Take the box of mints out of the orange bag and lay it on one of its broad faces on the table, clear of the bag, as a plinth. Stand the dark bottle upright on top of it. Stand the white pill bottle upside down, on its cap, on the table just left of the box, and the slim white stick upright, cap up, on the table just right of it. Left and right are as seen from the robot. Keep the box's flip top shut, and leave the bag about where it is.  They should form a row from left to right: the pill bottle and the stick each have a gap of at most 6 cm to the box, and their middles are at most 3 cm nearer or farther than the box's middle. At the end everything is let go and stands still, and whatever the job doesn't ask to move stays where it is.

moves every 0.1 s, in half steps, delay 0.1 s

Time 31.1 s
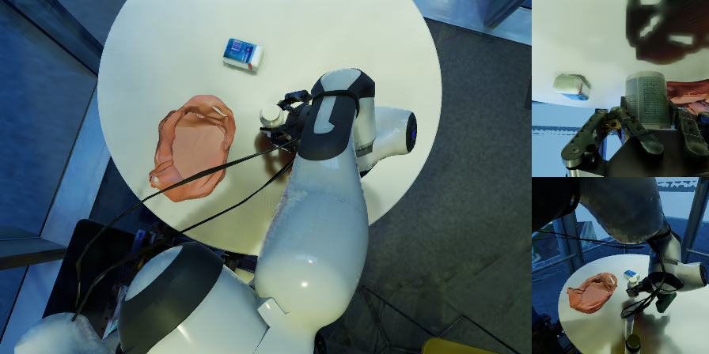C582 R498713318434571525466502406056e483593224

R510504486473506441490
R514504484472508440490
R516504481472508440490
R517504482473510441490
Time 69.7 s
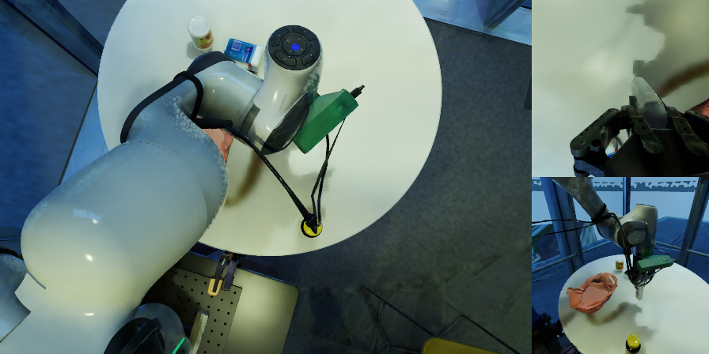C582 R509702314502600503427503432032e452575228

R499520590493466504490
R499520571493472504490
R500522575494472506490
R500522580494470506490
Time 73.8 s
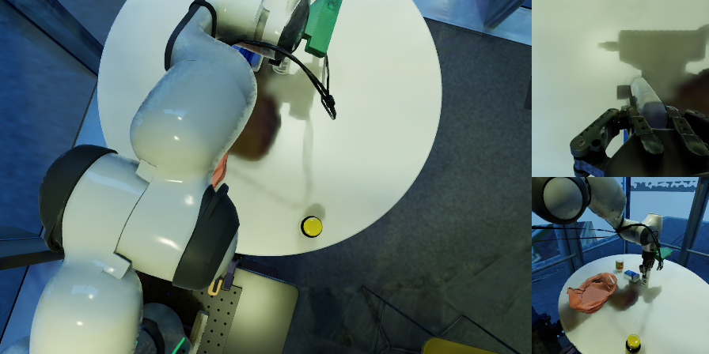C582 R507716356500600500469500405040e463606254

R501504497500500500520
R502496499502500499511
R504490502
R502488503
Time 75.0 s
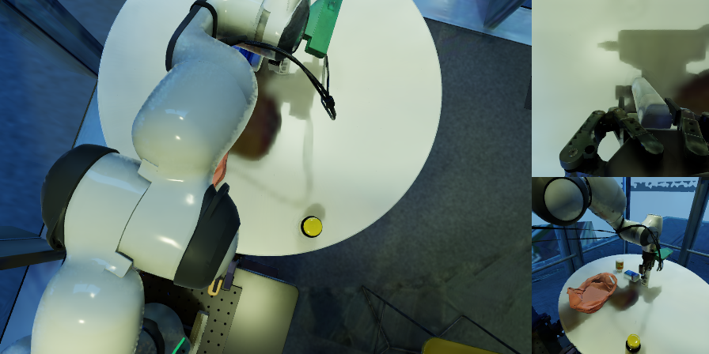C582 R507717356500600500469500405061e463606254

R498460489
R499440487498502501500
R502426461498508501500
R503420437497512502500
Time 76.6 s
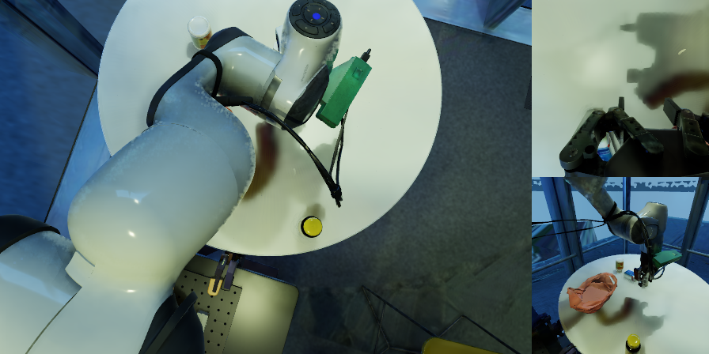C582 R515702315500600499444499417061e457577229

R505492398503532501511
R506492400504532502511
R507492401504530502509
R508490403503530501507
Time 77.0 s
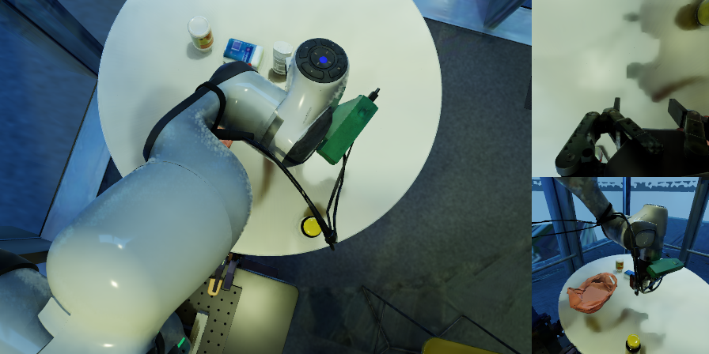C582 R517702298500600498434499425072e454572221

R508490403504530500507
R509490405504530500505
R509490405504530500500
R509490405504532500500
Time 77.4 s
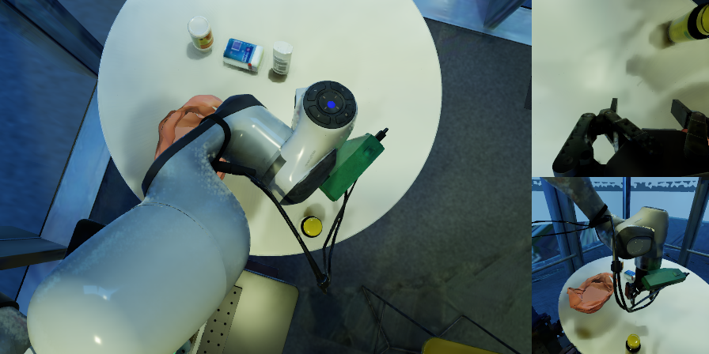C582 R519702283500600498427499432078e452568214

R510490407504532500500
R510488407504532500500
R511488408504530500500
R512486417504528500500
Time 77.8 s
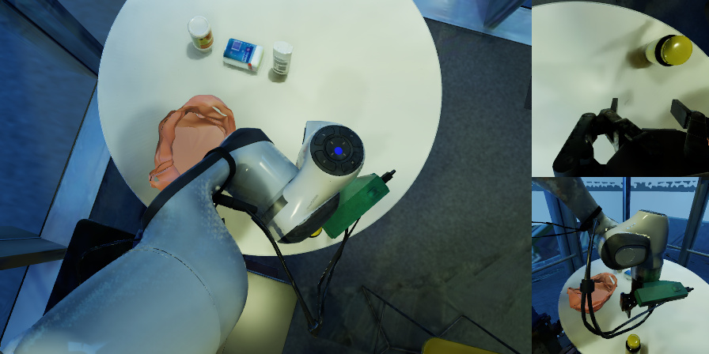C582 R521702269500600498420499440078e449566209

R510486440504524500500
R509488450504522500500
R508488460504520500500
R508490464504518500500
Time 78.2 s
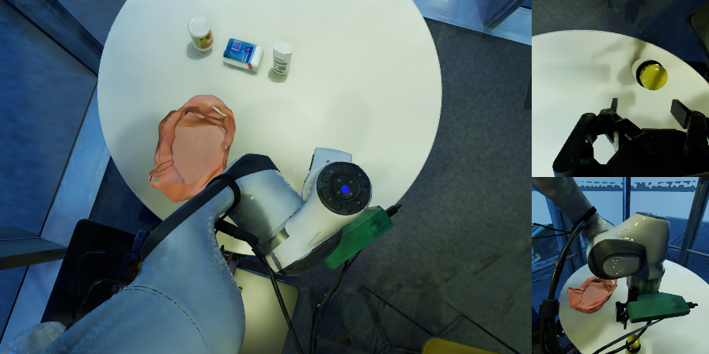C582 R522702260500600498416499446078e447564204

R510490470504518500500
R510488475504516500500
R510488482504514500500
R509488485504514500500
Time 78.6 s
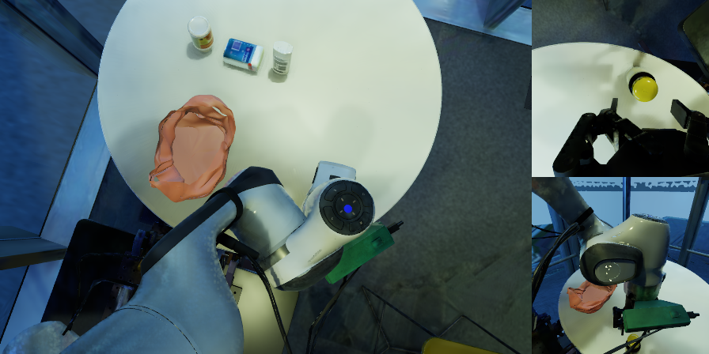C582 R522702254500600498414499449078e446564202

R510488486504514500500
R509490485504514500500
R510490486503514498500
R509490492503512498500
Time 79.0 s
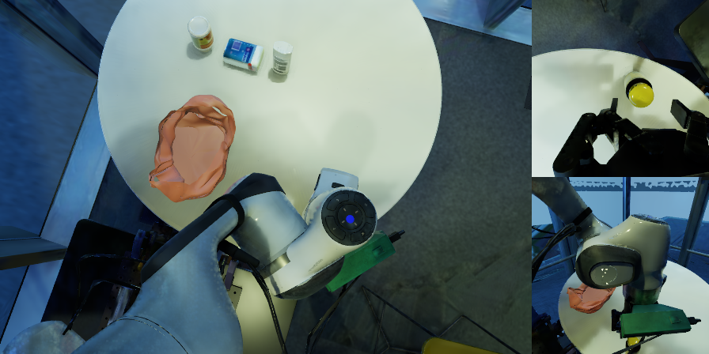C582 R522702252500600498413499451078e446563201

R508490497503510498500
R508488502502510499500
R511488503502510499500
R511490503502508499500
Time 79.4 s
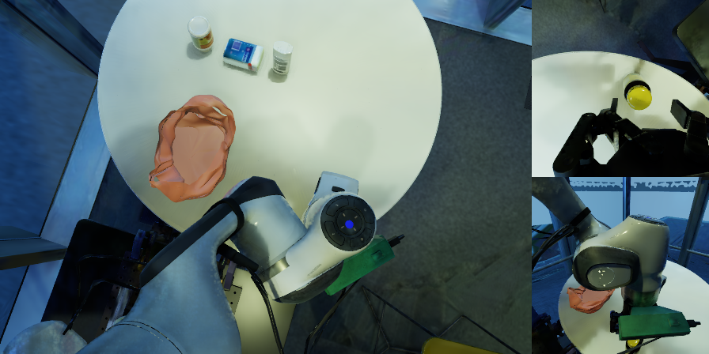C582 R522702251500600499412499452078e445563200

R511490503502508499500
R509490504502506499500
R508492505
R505494504
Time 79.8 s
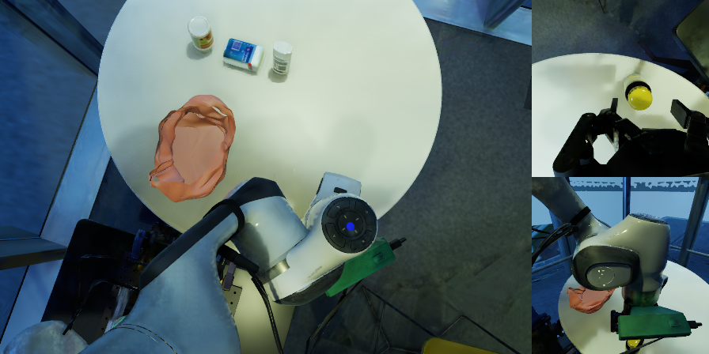C582 R523701251500600499411500454078e445563200

R503498505
R502500503
R500502504
R499502503
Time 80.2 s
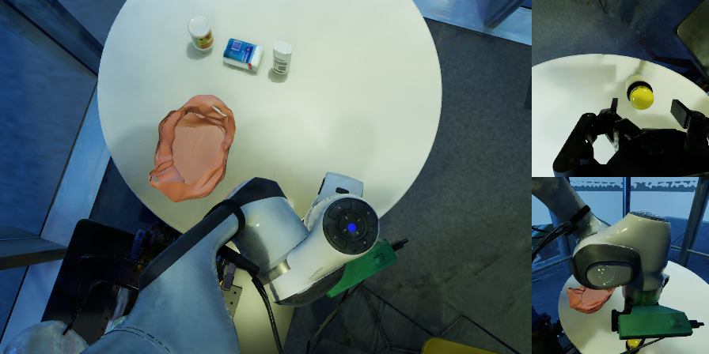C582 R524700251501600500411501455078e445563200

R499502503
R499504503
hold
hold
hold
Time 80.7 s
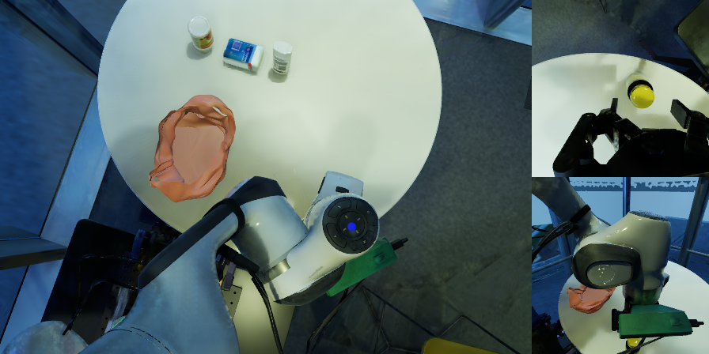C582 R523700252501600500411501455078e445563200

hold
hold
hold
hold
hold
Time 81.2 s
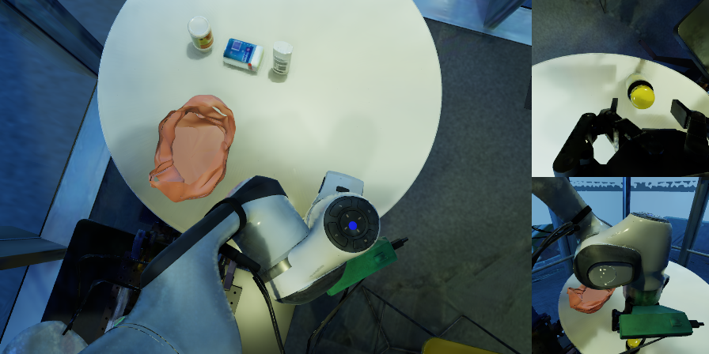C582 R524701252500600500411500455078e445563200

hold
R497506499
R496514500
R496532500
R495548503
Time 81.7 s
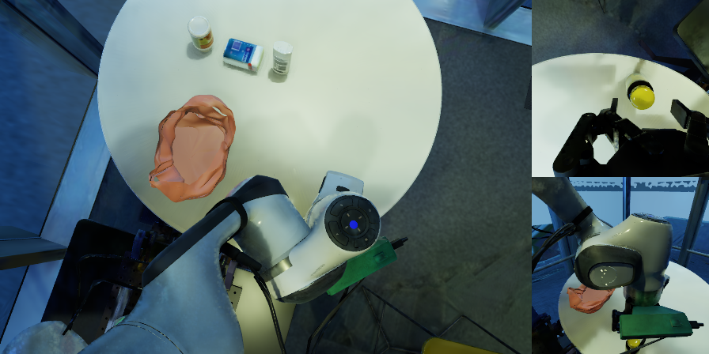C582 R523703251499600499411499455078e447564202

R498566504
R500578504
R502578503
R501574502
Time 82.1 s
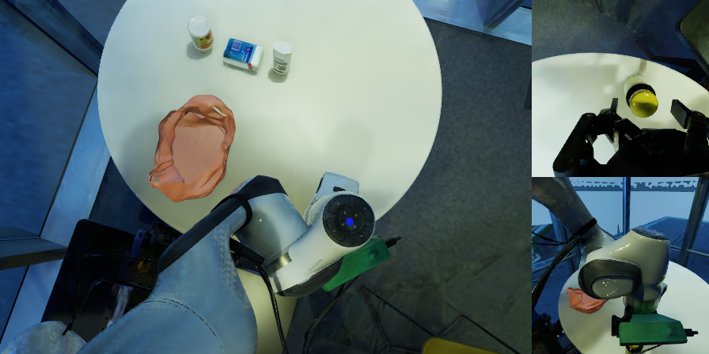C582 R523712251498600498410498456078e452566206

R501558502
R502544503505498497500
R501528506505498497500
R503516508504496495500
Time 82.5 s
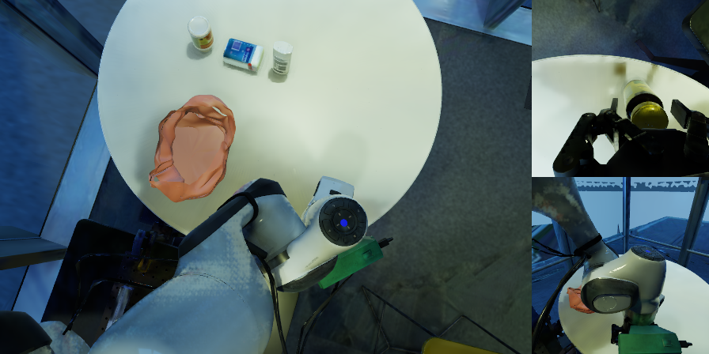C582 R522719251498600498410497457078e456568210

R504508507504496495500
R504504507504496495500
R504502507504496495500
R504502507504496495500
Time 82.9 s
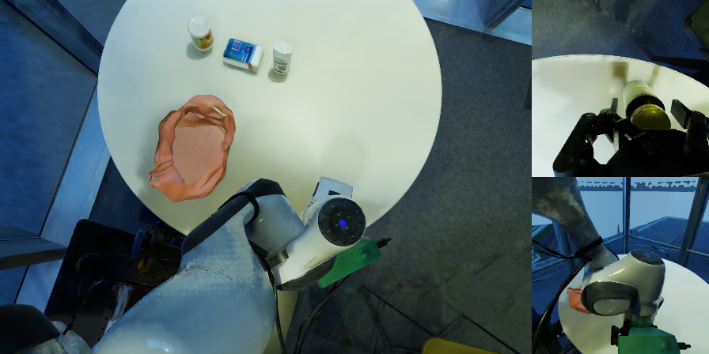C582 R522720251498600498410497456078e457569211

R504502507504496495460
R502502503504498495460
R500502500503498498460
R497502495502500499467
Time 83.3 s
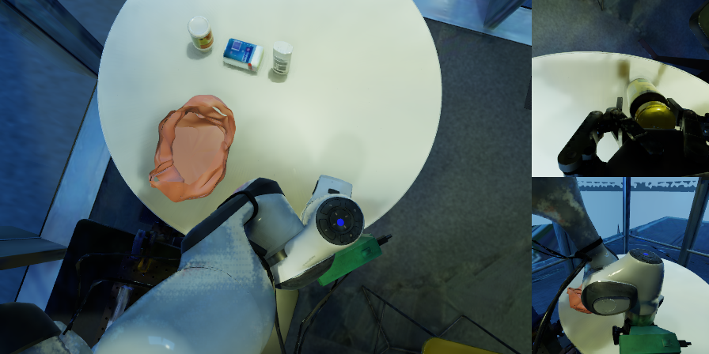C582 R523720253500600499411500455056e457569211

R496500493500500500477
R497500495500500500483
R497500495500500500483
R497500495500500500483
R497500495
R497500495
R497500495
R497500495
R497494495
R497488495
R497468495
R497448495
R497430495
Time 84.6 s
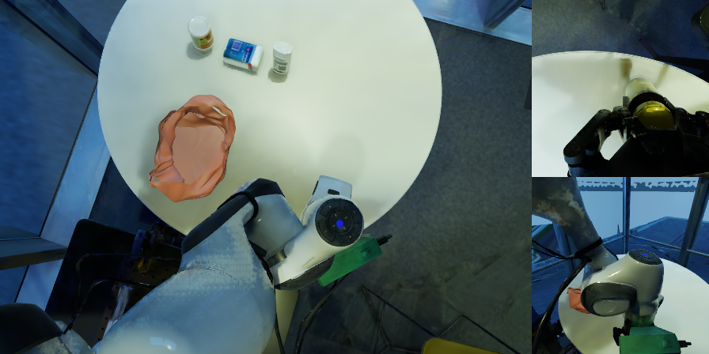C582 R524718253501600500411501455050e456568210

R493414493
R491418489
R490426487
R491448485
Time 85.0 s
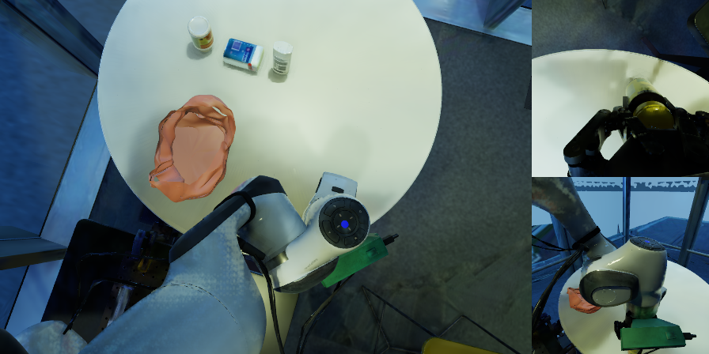C582 R524710254501600502411502455050e452566206

R489464483
R489478483
R491482482
R492482484
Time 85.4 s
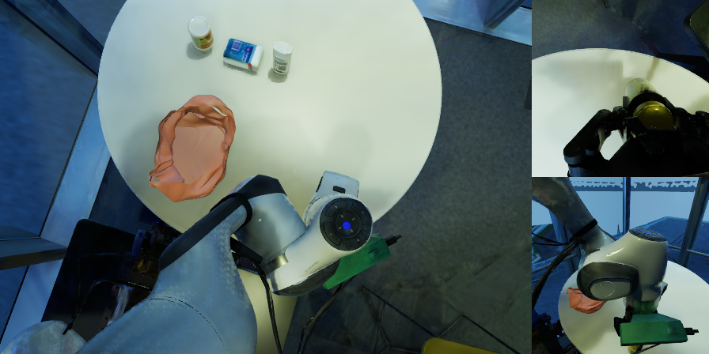C582 R523708254500600502411501455050e450565204

R493482485
R495482489
R496484493
R496490498
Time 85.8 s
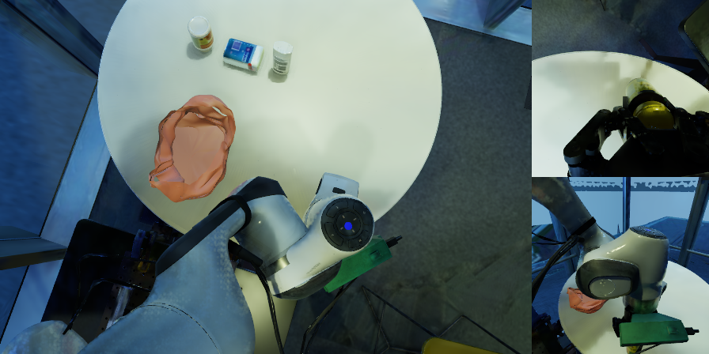C582 R523706252500600500411500454050e449564203

R497498502
R498502504
R498506504
R498506504
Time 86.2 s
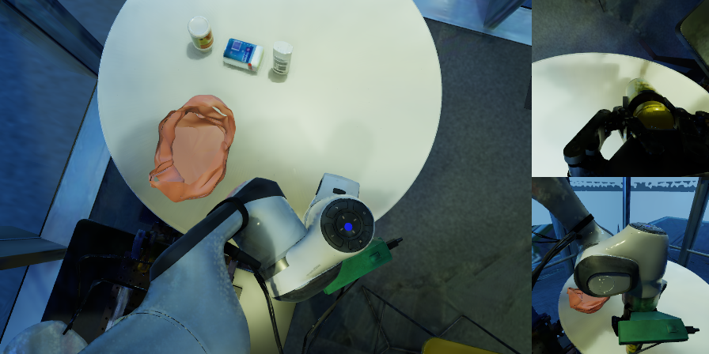C582 R522705252500600500411500455050e448564202

R500504504
R504504502
R504502502
R506502501
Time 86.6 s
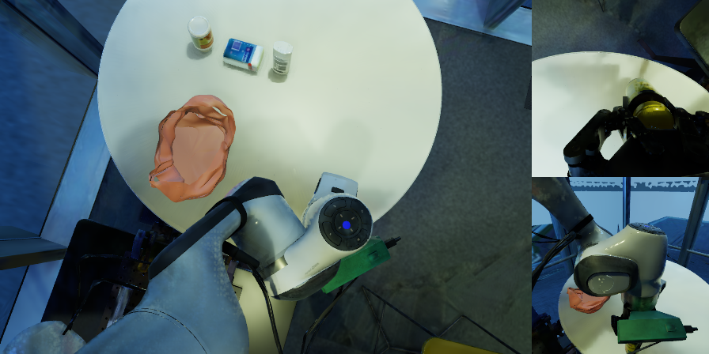C582 R522706252500600500411499455050e448564203

R504502502
R504502502
R504502502
R504502502
R504502502
R504502502
R504502502
R504502502
R501502513500502500490
R496500524
R485498552502506499490
R475496574502510499490
R477498569500510500490
R474496575500510500490
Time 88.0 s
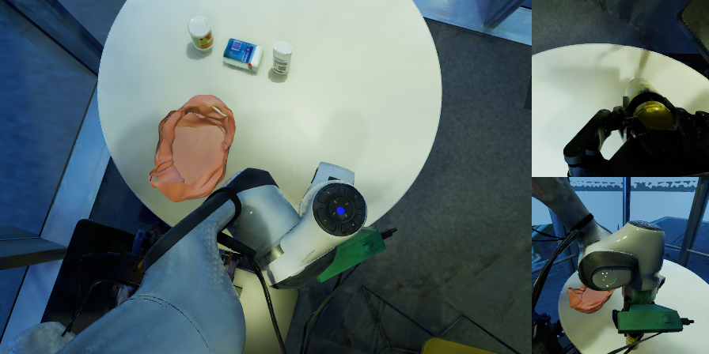C582 R520705260501600500409501458050e448565205

R473496578501512502490
R470496584499514503490
R476496567499510503490
R472496569498512504490
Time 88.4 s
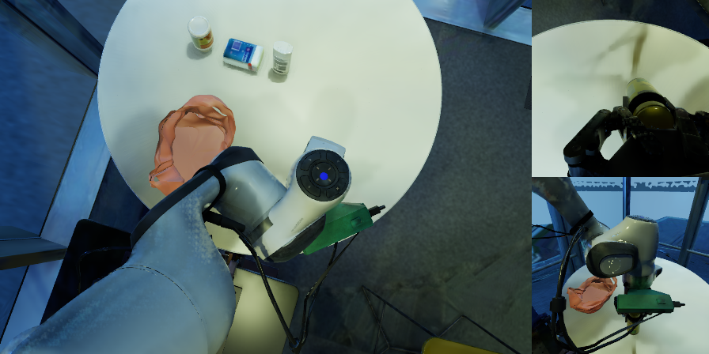C582 R516705272502600501407502463050e448565209

R472496572498512504490
R466494582498514504490
R474494564498510504490
R471494567498510504490
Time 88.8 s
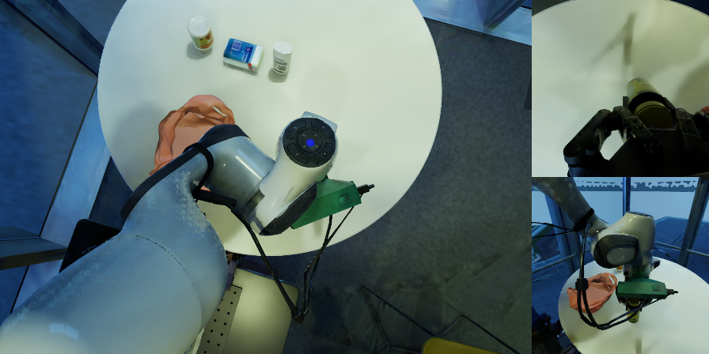C582 R511704283502600501406502467050e448567213

R471494570496512505490
R468492581496514505490
R474494564498512504490
R472496569498510504490
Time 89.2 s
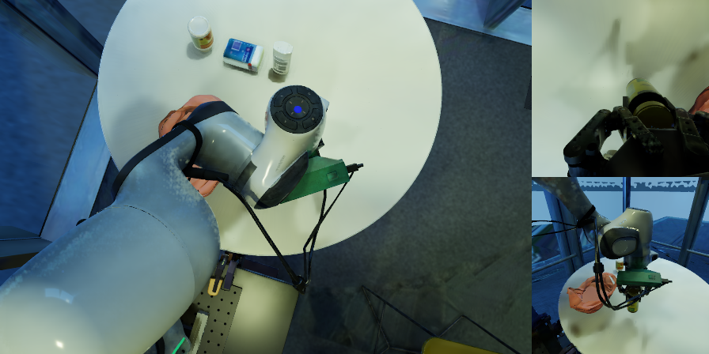C582 R508703293502600501404502472050e448568216

R471496570498512504490
R468494581496514505490
R475494565496510505490
R472496569496510505490
